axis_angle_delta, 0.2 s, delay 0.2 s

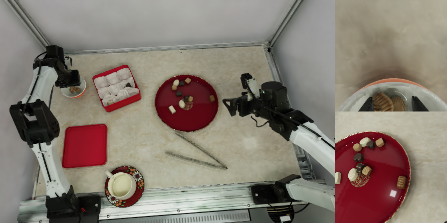R 351 -248 183, 66 40 -63, 36 -91 -20, 90. L 545 451 48, 29 3 -96, 10 -100 0, 40. Camera -10 37 927, 40 -2 -92, -6 -100 0

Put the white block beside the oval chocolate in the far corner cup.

right position: 0.0 0.0 0.0; rotation: 0.11 -0.99 -0.05 0.1
left position: -0.1 -0.1 4.4; rotation: 0.58 -0.09 -0.81 0.4; gripper: 3.9
